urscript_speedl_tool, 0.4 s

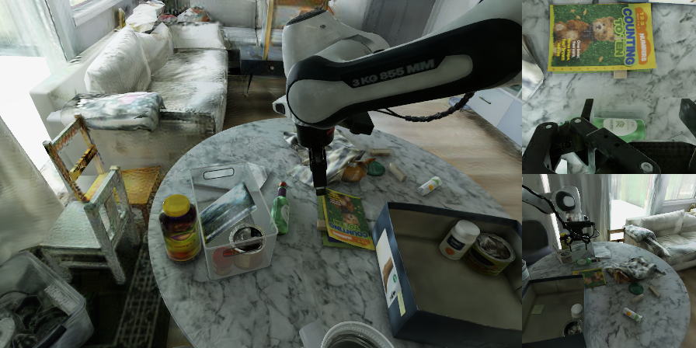R 163 422 502, 26 97 -2, -9 0 -100, 88. Camera 587, 4 63 77, 100 -6 0

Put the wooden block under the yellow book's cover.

speedl(in_tool([0.000, -0.002, -0.001, 0.00, 0.00, 0.00]), a=5)
rq_move(0)
